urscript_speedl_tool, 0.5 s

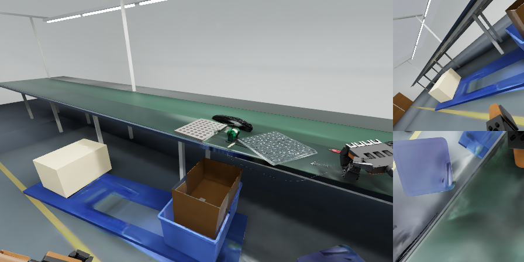R 630 479 655, -3 98 21, -61 15 -78, 22, tips -96 -80 142, -88 -103 141, -63 -117 138, -37 -90 43, -19 -109 34. L -498 783 492, -27 38 88, 96 7 26, 151, tips -94 46 167, -183 208 115, -159 231 111, -37 91 42, -18 109 35. Base. Camera 492, 0 40 92, 100 1 0

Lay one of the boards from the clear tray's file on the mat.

speedl(in_tool([0.002, 0.001, 0.007, 0.00, 0.00, 0.00]), a=5) # right
rq_move(220) # right
set_thumb([0.000, 0.000, 0.000]) # right
set_index([0.000, 0.000, 0.000]) # right
set_middle([0.000, 0.000, 0.000]) # right
set_ring([0.000, 0.000, 0.000]) # right
set_little([0.000, 0.000, 0.000]) # right
speedl(in_tool([0.000, 0.000, 0.000, 0.00, 0.00, 0.00]), a=5) # left
rq_move(0) # left
set_thumb([0.000, 0.000, 0.000]) # left
set_index([0.000, 0.000, 0.000]) # left
set_middle([0.000, 0.000, 0.000]) # left
set_ring([0.000, 0.000, 0.000]) # left
set_little([0.000, 0.000, 0.000]) # left
set_base([0.000, 0.000, 0.000])
